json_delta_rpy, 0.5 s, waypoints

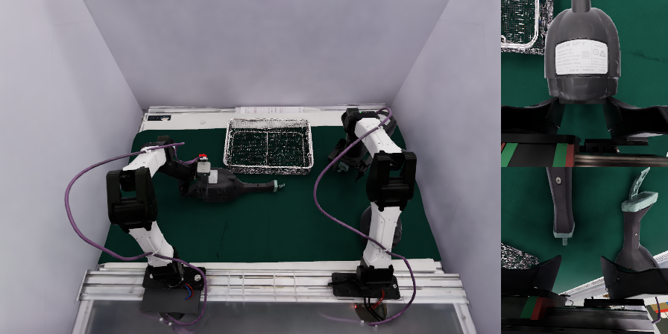R 383 -284 64, -4 -16 -99, -57 -80 15, 86. L 318 259 59, 5 -67 -74, -100 -8 0, 73. Camera -172 13 964, 54 6 -84, 5 -100 -4

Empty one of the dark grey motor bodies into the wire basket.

{"right": {"position": {"x": 58.2, "y": -5.6, "z": 13.1}, "rotation": {"roll": -0.1, "pitch": -14.1, "yaw": -6.6}}, "left": {"position": {"x": 1.5, "y": 81.2, "z": 3.2}, "rotation": {"roll": 2.1, "pitch": 0.9, "yaw": 2.5}, "grip": 0.37}}
